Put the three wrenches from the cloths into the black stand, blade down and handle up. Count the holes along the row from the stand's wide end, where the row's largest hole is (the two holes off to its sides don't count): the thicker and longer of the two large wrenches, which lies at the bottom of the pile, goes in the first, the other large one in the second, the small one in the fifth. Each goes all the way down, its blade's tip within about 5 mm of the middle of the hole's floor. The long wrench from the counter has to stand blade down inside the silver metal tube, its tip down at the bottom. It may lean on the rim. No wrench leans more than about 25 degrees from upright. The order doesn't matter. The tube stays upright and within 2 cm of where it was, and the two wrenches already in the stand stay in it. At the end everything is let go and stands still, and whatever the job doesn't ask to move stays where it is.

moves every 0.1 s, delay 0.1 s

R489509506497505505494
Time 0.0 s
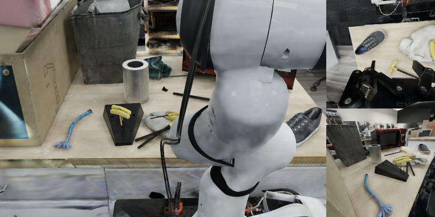C532 R570598478526596506404526505088e532531355

R479519512495510511494
R480518512495509510500
R476520516492512512495
R473521518491514513495
R478514515492512511500
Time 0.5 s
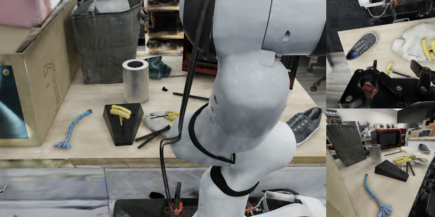C532 R564605480516599500402516513078e534529361

R476516516490513512495
R472518517489515513495
R477513514491512511500
R475516516489513511494
R472518517488514513494
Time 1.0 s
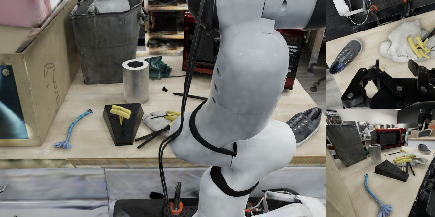C532 R554613486501599490403504526071e536525375

R478513513490512510500
R476516516488513511495
R473518517487514512495
R478512514489512510500
R476515516487513510494
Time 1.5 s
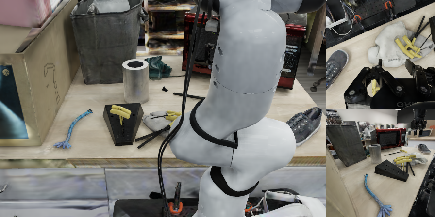C532 R545621490485597479408494539060e537523389

R473517517485514511494
R478512514488511509500
R476515517486512510495
R473517518484513511495
R478512515487511509500
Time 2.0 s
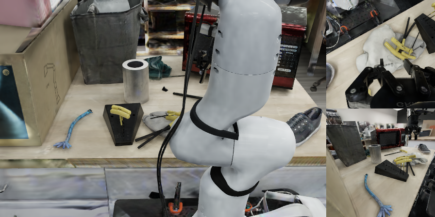C532 R536629495471591470416490553051e539525404

R477515518485511509495
R473517519484512510495
R478511516486510508500
R477514517485510508494
R476514517484510508494
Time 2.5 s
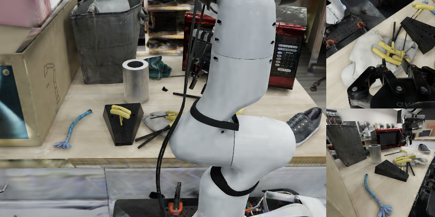C532 R527637500457581461424490564043e540529419

R478511516485510508500
R480511516486508507495
R482509515488507506495
R484506513489506506500
R485503511490506505500
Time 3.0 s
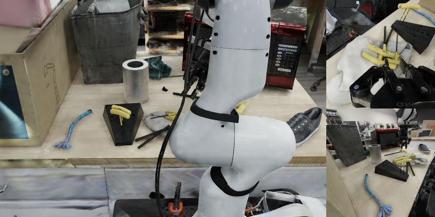C532 R520643503447572455431494572033e541534431

R488500510491505504500
R490498508493504503500
R491497507493503503500
R491497507493503503500
R491497507493504503500
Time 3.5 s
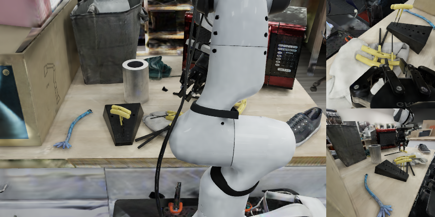C532 R516647506442566452435497576033e541539438

R491498507493504503500
R494496505495503503500
R496494504496502502500
R497493503497501502500
R497491503497501501500
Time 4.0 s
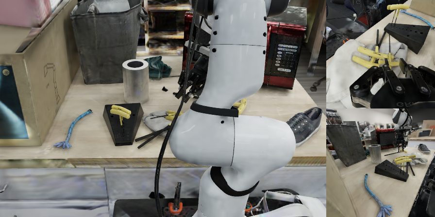C532 R514649507440563451436499577033e541541440

R497491502497501501500
R498492502497502501500
R499494502497502501500
R500496501
hold
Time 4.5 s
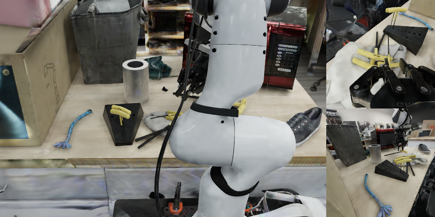C532 R514647508439562450437500578033e541541441

hold
hold
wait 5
R490508492501500499500
R481517484
R477520480502501498500
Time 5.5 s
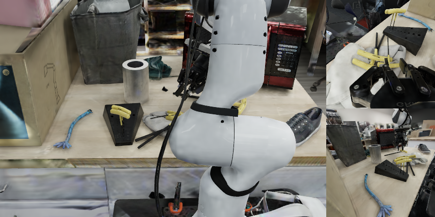C532 R514646508438561450437501578033e542541441

R475525478503501497500
R477523478504501497500
R480520479505501497500
R485516481505501497500
R488513484505501497500
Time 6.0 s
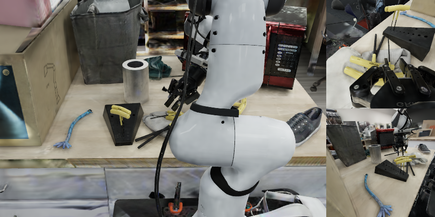C532 R504654501439560449437502578033e539541441

R491511486505501498500
R493510489505501498500
R494509490505501498500
R495509491505500498500
R496507492505500498500
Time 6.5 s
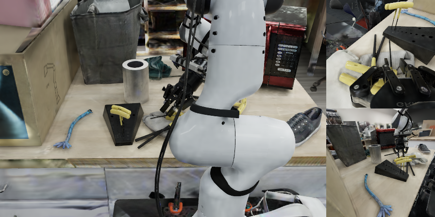C532 R501658498439561450438503579033e538540439

R496507492505500499500
R496507492505500499500
R498506493505500499492
R499505494505499499492
R500504495505499499494
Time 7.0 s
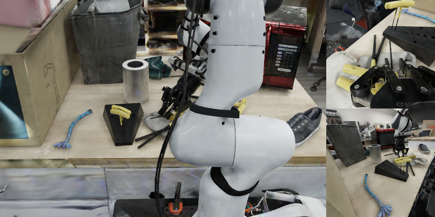C532 R499659496438561450439503579031e538539439

R501503496505499499500
R501503496505499499500
R501503496505499499500
R501502496504499499500
R500501496503500499500
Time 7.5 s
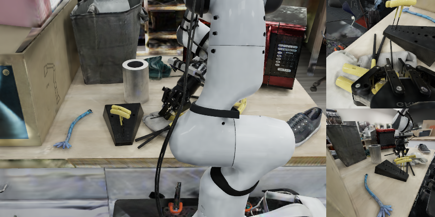C532 R499660496439562451438502579025e537539439

R501500498
hold
R502500500500500500495
R501501501500500500495
R500501501500500500495
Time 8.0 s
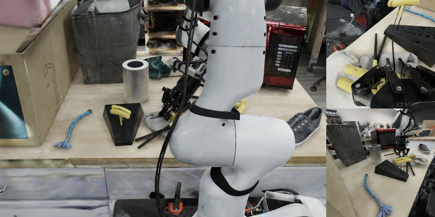C532 R499660495439564453438500579025e537537436

hold
hold
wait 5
R500501501499500500480
R500501501499500500480
R500501501499500500483
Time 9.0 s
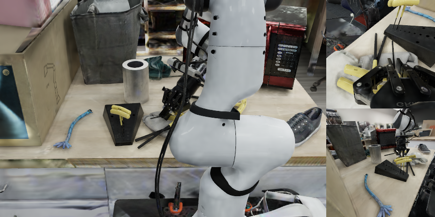C532 R499660495439564453438500579017e537537436

R500501501499500500492
hold
hold
hold
hold
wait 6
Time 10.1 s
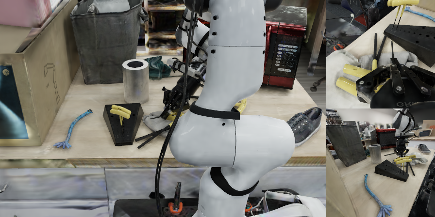C532 R499660495439564452438500579003e537538437

hold
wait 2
R501488500
R501476500501499500497
R499470500504496503497
R498466498507493505497
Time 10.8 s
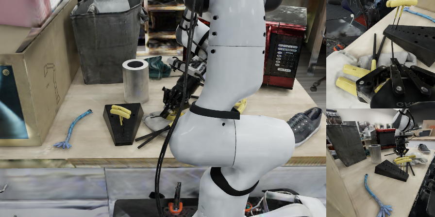C532 R499659496439563452438500579003e537538437

R496470495511489508497
R494476493515485511497
R492481492517483514497
R490484492518481515497
R489485492519481516497
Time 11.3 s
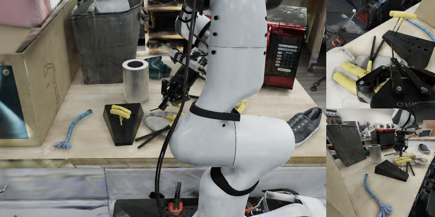C532 R497652498439564453429484569003e537536434

R489485493519482516497
R489484493519482517497
R489484494520482517497
R489484494520482517497
R489483493520482516497
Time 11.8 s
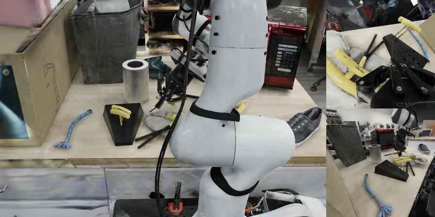C532 R494651497438563453422458546003e537536434

R489483493520482516497
R489483493520482516497
R489484493520482516497
R490484493520482516497
R490484493520483516497
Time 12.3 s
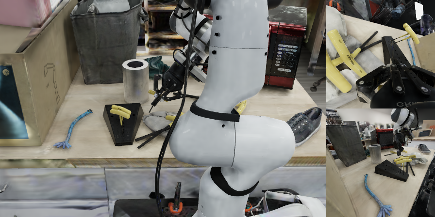C532 R490649498437562453424439521003e536535433

R490484494520483516497
R490484494520483516497
R490484493521482516497
R489484493521482516497
R489484493521482516497
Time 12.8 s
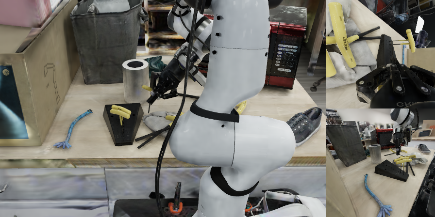C532 R487646498436561454436424488003e536535432

R490484493521482516497
R490485494521483516497
R490485494521483516497
R490485494521483516497
R490485494521483516497
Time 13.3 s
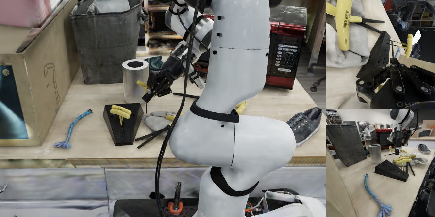C532 R483644498435560454456420459003e536534431

R490484494522483516497
R490484494522483516497
R491484494522482515497
R491485494522483515497
R490485494522483515497
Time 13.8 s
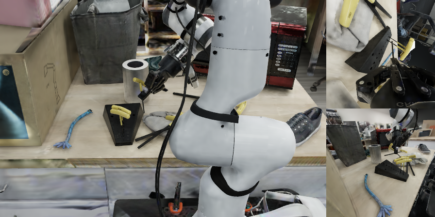C532 R480642498433559455480427434003e536534431

R490485495522483516497
R490485495522483516497
R490485495522483515497
R491485495522483515497
R490485495523483515497
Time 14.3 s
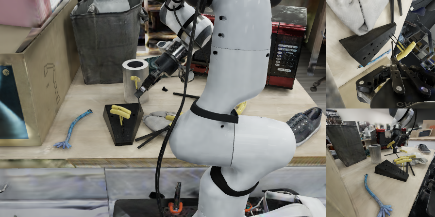C532 R476640498432558455506444418003e536534430

R490485495523483515497
R488488494522484514497
R485491493520486513497
R482496491515490510497
R481501490512493507497
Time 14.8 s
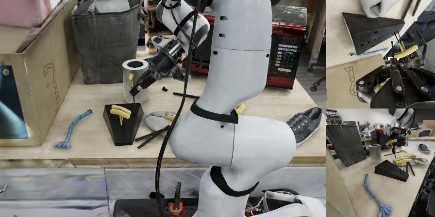C532 R472638497431557455530465411003e535533430

R482505490509496505497
R484508491508497503497
R487508492507498502497
R488508493506499502497
R489507494505499501497
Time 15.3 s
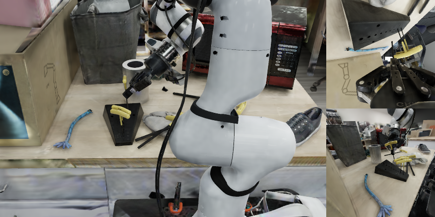C532 R467639495431556454535471411003e534533430

R489507494505500501497
R489507495505500501497
R491506495505500501497
R494504496505499501497
R496503496505499501497
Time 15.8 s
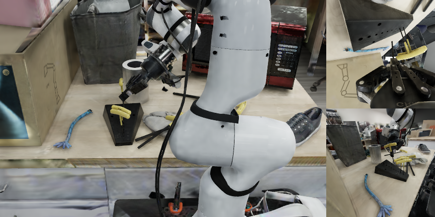C532 R464641494431556454535471411003e533534430

R497502497505499501497
R497502497505500501497
R497502497505500501497
R498501497505500501497
R499499496504500500497
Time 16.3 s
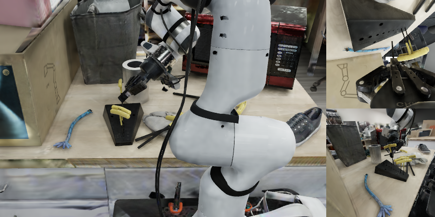C532 R463642494430556455536473411003e533534430

R501497497
R502496498
R502496499
R501498500
hold
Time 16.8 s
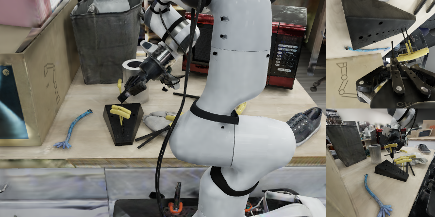C532 R463641493431558457536476410003e533532428

hold
hold
hold
hold
hold
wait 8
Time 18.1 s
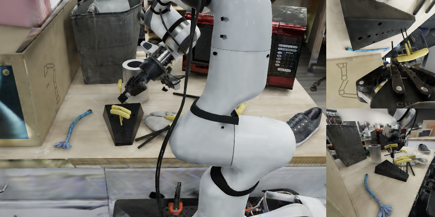C532 R463642493430558457535476410003e533532428

hold
hold
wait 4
R500506498
R499512498
R499517497
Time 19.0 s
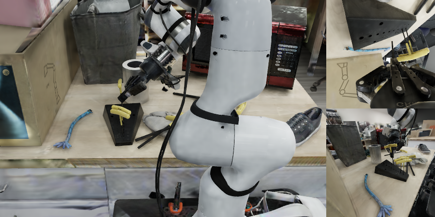C532 R463642493430558457535476410003e533533428

R499519498
R499516498502499500497
R499514498
R499512498
R499511498
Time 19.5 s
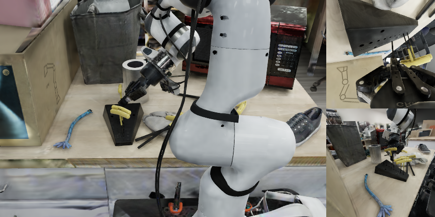C532 R463646493430557457535474410003e533534431

R500511497
R500510498
R500508499
R500508499
R499507499
